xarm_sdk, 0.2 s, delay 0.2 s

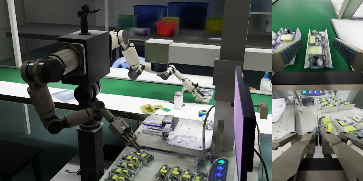R 436 -307 21, 81 -29 -50, -34 -94 0, 3. L 627 552 -2, 77 0 -64, 0 -100 0, 74. Camera 898 -1615 833, -32 88 -34, 94 34 0
right.set_servo_cartesian([436.2, -307.2, 20.8, 180.0, -59.8, -19.9])
right.set_gripper_position(31)
left.set_servo_cartesian([627.1, 552.3, -1.6, 180.0, -50.4, 0.2])
left.set_gripper_position(830)

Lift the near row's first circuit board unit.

right.set_servo_cartesian([435.7, -308.3, 49.6, 180.0, -59.8, -19.8])
right.set_gripper_position(0)
left.set_servo_cartesian([627.3, 552.2, 26.8, 179.6, -50.4, 0.5])
